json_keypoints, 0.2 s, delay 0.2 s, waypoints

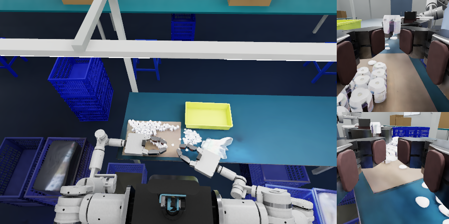R 443 -32 67, 47 88 -4, 88 -47 -3, 23. L 449 56 73, -4 -100 0, -100 4 -3, 25. Camera -89 2 1332, 55 3 -83, 4 -100 -1
{"right": {"points": [386.4, -137.8, 71.7, 424.1, -21.9, 67.9, 461.8, -42.2, 66.5]}, "left": {"points": [454.0, 175.9, 73.0, 426.1, 57.0, 72.1, 471.4, 55.1, 73.6]}}

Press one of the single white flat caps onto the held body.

{"right": {"points": [390.8, -120.0, 103.7, 433.4, -5.8, 100.7, 470.1, -27.6, 99.1]}, "left": {"points": [454.0, 175.9, 73.8, 426.0, 57.1, 72.2, 471.6, 55.0, 73.4]}}
